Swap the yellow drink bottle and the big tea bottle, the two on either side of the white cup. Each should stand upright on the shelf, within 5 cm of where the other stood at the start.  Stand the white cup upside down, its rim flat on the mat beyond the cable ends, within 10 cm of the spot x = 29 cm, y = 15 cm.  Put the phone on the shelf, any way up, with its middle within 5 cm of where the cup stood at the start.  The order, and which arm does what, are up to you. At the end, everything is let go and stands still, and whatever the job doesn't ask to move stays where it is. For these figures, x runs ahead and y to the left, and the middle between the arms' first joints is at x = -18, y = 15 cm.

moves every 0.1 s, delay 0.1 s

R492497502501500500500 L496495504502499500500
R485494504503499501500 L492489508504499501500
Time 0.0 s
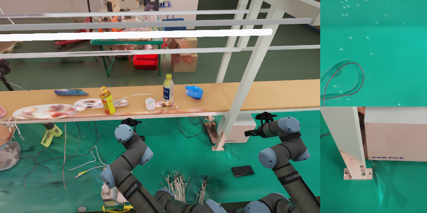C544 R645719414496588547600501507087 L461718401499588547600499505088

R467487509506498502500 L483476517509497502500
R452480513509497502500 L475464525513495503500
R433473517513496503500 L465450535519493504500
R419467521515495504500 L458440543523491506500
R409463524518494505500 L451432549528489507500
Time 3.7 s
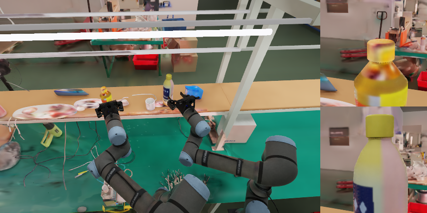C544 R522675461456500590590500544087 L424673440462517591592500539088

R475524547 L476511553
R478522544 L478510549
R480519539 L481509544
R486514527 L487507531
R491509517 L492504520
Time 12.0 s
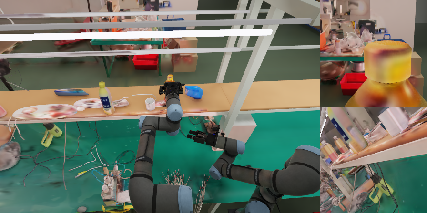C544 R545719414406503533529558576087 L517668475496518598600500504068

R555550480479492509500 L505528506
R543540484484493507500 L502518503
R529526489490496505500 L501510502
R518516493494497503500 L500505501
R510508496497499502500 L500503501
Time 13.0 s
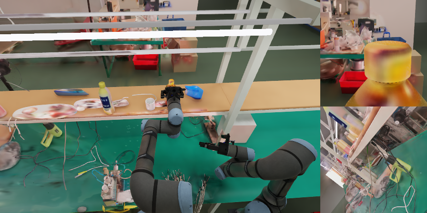C544 R562735408403500524515577563087 L519676477496517598600500504068

hold
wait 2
L500501500500500500519
L500501500500500500519
L501499492500500500519
L501498484500500500519
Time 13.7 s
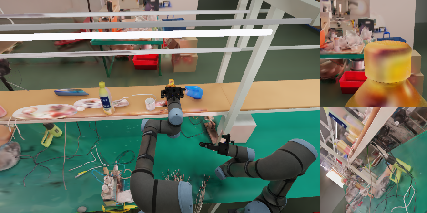C544 R562735408403500524515577562087 L519676477496517598600500504068

L501495466500500500519
L502488450501500500505
L495490440498500500500
L488492434495500500500
L469502442488499499500
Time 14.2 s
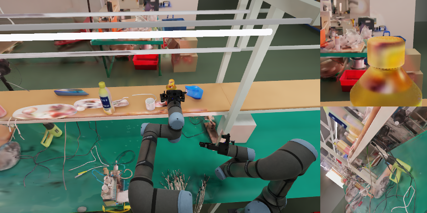C544 R562735408403500524515577563087 L519675467496518598600500504087

L452511450481498499500
L435524461475498498500
L423534468471498498500
L424539474472498498500
L428541478475498498500
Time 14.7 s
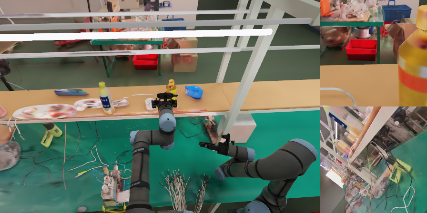C544 R562735408403500524515576563087 L504681454495538592600500505087

L442533482481499498500
L455527486486499499500
L471516491491499499500
L483509494495500500500
L491503497
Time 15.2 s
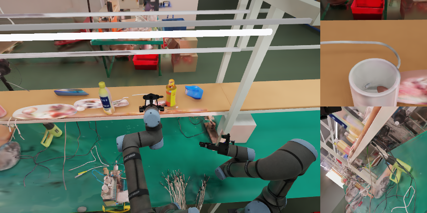C544 R562735408403500524515576563087 L487691449495556583600500507087

L496500498
L498498499
L499497499
L500497499
L500497499
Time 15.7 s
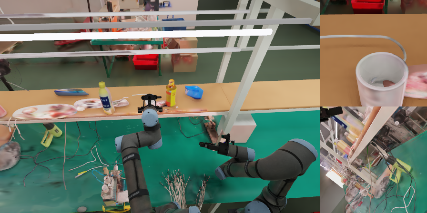C544 R562735408403500524515576563087 L486692448495558582600500506087

L500498500
L500498500
hold
hold
hold
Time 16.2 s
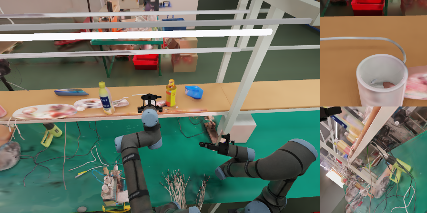C544 R562735408403500524515576563087 L486691448495557582600500506087

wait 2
L500505507
L499508514
L499514527
L498519537
L498522545
L498525549
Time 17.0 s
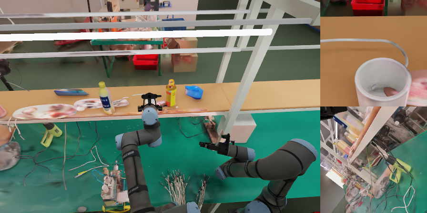C544 R562735408403500524515576563087 L485694454495557582600500506087

L498522545
L498520540
L499514528
L499509518
L500505510
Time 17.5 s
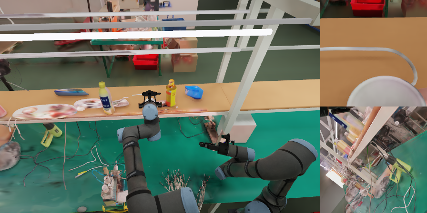C544 R562735408403500524515576563087 L485700466495557582600500506087

L500503505
L500502502
hold
hold
hold
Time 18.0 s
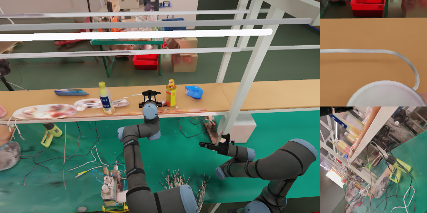C544 R562735408403500524515576563087 L485701468495557582600500506087

hold
L500500500500500500460
L500500500500500500460
L500500500500500500460
hold
L500492498500500500460
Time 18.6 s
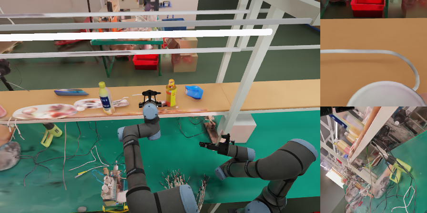C544 R562735408403500524515577563087 L485701468495557582600500506071

L500484497500500500460
L502470488498499498460
L504457480498498496460
L511462461495497490460
L516470444492495485490
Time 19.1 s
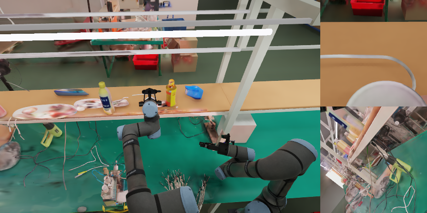C544 R562735408403500524515577563087 L485696466495558581600499507060

L525486426487493477490
L531499412484491472490
L538515413480489466490
L543528418478487462490
L546540434477486460490
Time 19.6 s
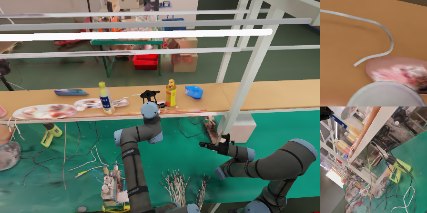C544 R562735408403500524515577563087 L493692444505569572596477516060

L548549448476486458490
L550555461475486458490
L550559469475486457490
R494500501 L551560474475486457490
R487500503 L551561477475486457490
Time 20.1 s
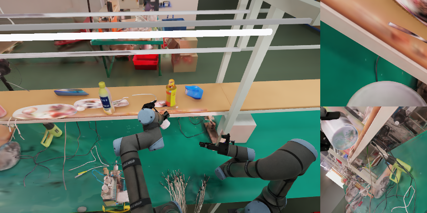C544 R562735408403500524515577563087 L507707429528578556575446538060

R475500506 L550561479475486457490
R464500509 L550561480475486457490
R456501511 L546557481477487460490
R451501512 L543552483478488463490
R456501511 L534542486482490471490
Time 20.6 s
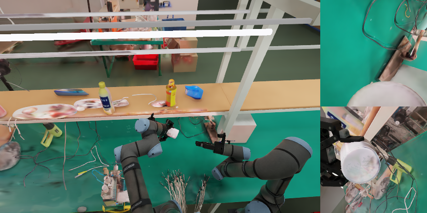C544 R555735410403500524515576563087 L522726423555572542540433563060

R462500509 L527533490486492477490
R474500506 L517521494491495485490
R483500504 L510512496495497491490
R491500502 L505506498497498495490
R495500502 L502502499
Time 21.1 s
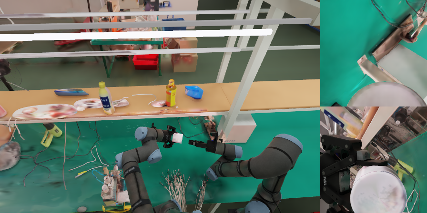C544 R545735412403500524515577563087 L530735420567564538520436574060

R497500501
hold
hold
hold
hold
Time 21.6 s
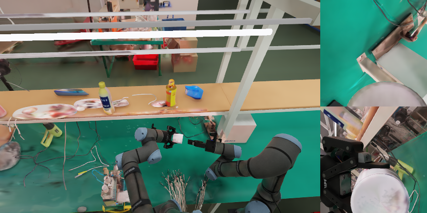C544 R544735412403500524515577563087 L530736420568563537518436575060

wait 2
R493499502
R486498505
R473496509
R463495513
R462495513
R463495512
R473496509
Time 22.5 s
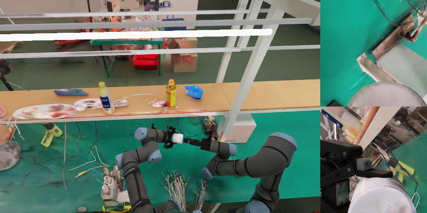C544 R536734415403500524515576563087 L530736420568563537518436575060

R483498506
R491499503
R496500501
R498500500
hold
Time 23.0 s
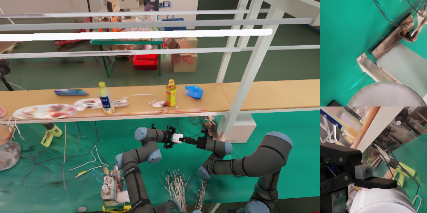C544 R530733417403500524515576563087 L530736420568563537518436575060

hold
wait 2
R500500500500500500460
R500500500500500500460
R500500501500500500460
hold
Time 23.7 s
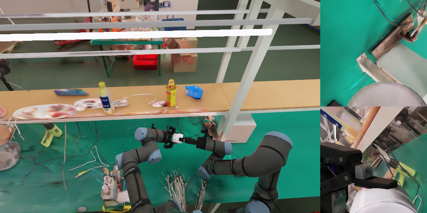C544 R530733417403500524515576563080 L530736420568563537518436575060

R500500501500500500460
R500500501500500500460
R500500501500500500460
R500500500500500500460
L501500500500500500528
